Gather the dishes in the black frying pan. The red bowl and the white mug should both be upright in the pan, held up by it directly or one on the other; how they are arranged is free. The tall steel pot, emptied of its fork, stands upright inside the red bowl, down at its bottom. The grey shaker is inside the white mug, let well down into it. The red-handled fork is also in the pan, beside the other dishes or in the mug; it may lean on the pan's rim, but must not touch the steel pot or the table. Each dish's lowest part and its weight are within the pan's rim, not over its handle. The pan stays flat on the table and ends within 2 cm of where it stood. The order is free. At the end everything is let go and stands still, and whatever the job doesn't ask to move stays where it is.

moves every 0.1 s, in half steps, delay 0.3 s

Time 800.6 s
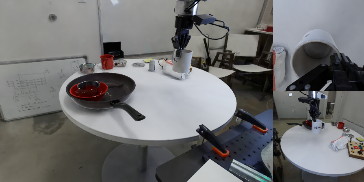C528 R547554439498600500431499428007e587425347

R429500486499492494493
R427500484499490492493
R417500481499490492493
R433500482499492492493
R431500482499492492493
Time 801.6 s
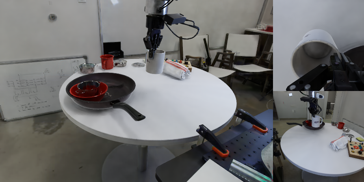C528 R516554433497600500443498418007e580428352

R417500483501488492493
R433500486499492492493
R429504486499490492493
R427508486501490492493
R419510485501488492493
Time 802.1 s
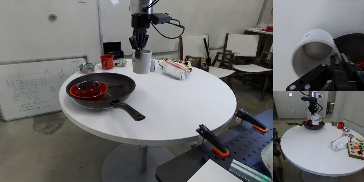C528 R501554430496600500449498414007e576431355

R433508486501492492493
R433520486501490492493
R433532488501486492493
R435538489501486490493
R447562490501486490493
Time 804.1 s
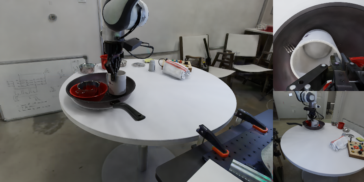C528 R476578425498600498468497405007e560449370

R500510500506498497493
R500506500506498495493
R500508500506498495493
R502508498504498494493
R500506498504498496493
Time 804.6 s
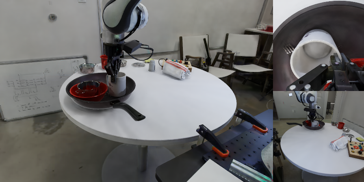C528 R476580425498600498468497405007e560450371

R500504498
R502504498
R502504500
hold
hold
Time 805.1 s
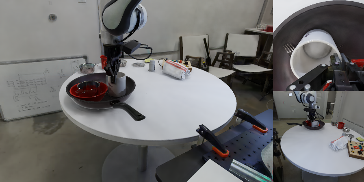C528 R476581425500600500470500405007e559450370

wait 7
R502502498500500500519
R502500498500500500519
R502480498500500500519
R500456496498500500509
R507420507500504502536
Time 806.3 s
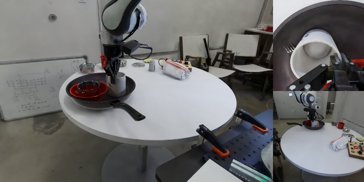C528 R476581425500600500470500405012e559450370

R518386520501506506536
R535392537501510506534
R552410547499510508524
R562438547497508508514
R554464527496504506505
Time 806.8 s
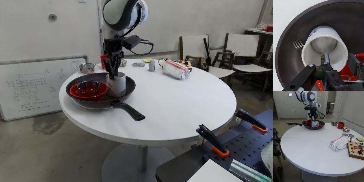C528 R476574430497600504467503406043e560448369

R550478528496502506500
R545484534497502508500
R546486544497504510500
R537486535497502510500
R539488541497502510500
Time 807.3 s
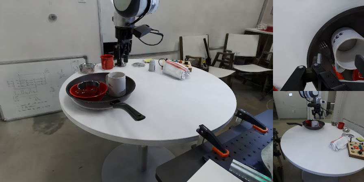C528 R486566443495600507460504408062e567444369

R538490547499502510500
R539492557499504510500
R530494545499502510500
R528494550499502510500
R527496558499502512500
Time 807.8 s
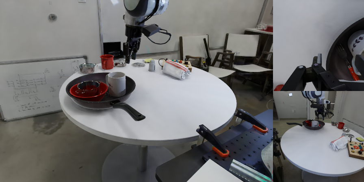C528 R495565454491599509456504410062e571444371

R530496569499502512500
R521496556499502512500
R525496560499502512500
R525496562499502512500
R528496571499502512500
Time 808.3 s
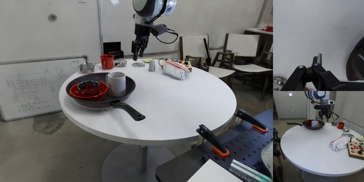C528 R504565465488599512452504413062e575446374

R519496558499502512500
R521496562499502512500
R523498566499502512500
R528496575501502514500
R521496562499502512500
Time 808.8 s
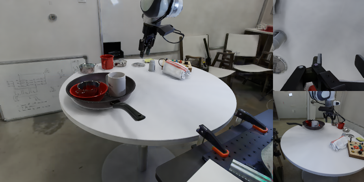C528 R513565478485598514448504415062e578449379

R523496564501502512500
R522496568501502512500
R526496574501502514500
R519496562499502512500
R521498562499502512500
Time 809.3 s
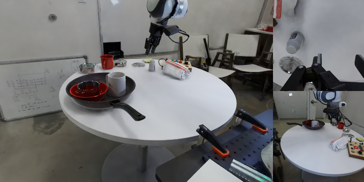C528 R521565490482597517444504417062e582454383

R517498558499500512500
R515496555497500512500
R514496549497500512500
R507494539497498510500
R501494530495498510500
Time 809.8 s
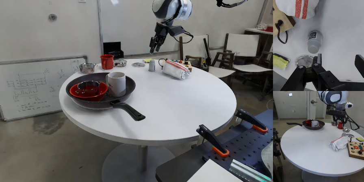C528 R528566502479595521440504420062e584460387

R496494522495496508500
R495492518495496508500
R495492514495496508500
R497492512495496508500
R497494512493496507500
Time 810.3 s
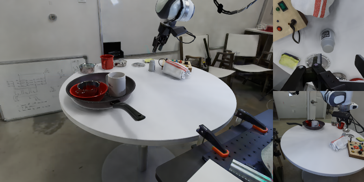C528 R532566509477595523438504422062e586465390

R497494512493496507500
R493494507493496507500
R490492501495496508500
R488492497495494508500
R486492495495494508500
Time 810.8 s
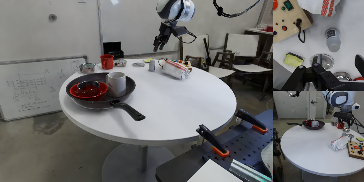C528 R534566513477594524437504423062e586467391

R486492495495494508500
R486492495496494506500
R488492495496494506500
R490494495496496504500
R494498498
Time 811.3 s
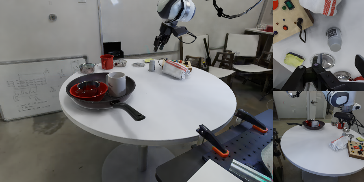C528 R535566513476594523437503422062e587468392

hold
hold
hold
hold
hold
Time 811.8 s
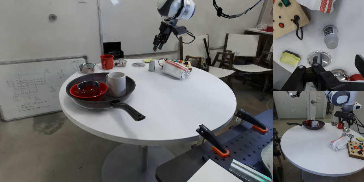C528 R533565513473594521439500421062e587468392

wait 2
R496512506
R491528511
R484550519500500500492
R480566524500500500492
R480562524502500498493
R480558522
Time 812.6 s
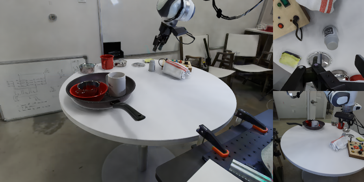C528 R533566513473594520439499421062e587469392

R484546521
R488538521504500496500
R492532519504500494500
R495528518504500494500
R495524516504500494500
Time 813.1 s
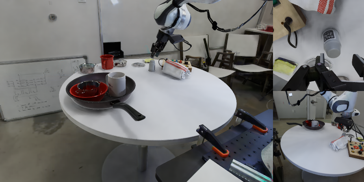C528 R529577515471594519439497421054e585479395

R495522514504500494500
R497522514504500494500
R497522512504500494500
R497518512504500494500
R499514510505498492500
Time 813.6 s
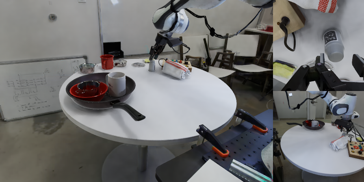C528 R528582516470594519438497421054e583484396

R499508510505498492500
R501504508505498492500
R501504506504500494500
R503504506502500494500
R502504504502500494500
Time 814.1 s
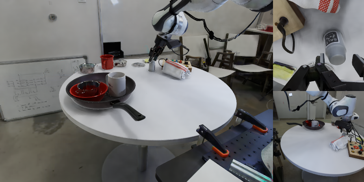C528 R527584517470594519438497421054e582487397

R502502504
hold
hold
hold
hold
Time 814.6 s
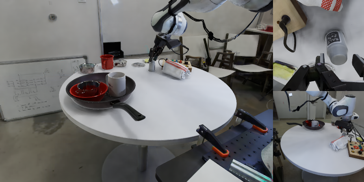C528 R527584517473594520439500421054e581487397

hold
hold
hold
R500502500500500500460
R500502500500500500460
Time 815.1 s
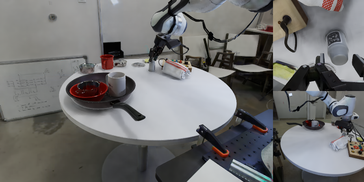C528 R528584518473594521439500421054e581487397

R500502500500500500460
R500500500500500500460
R500500500500500500467
R500498500500500500467
R495480490500500500467
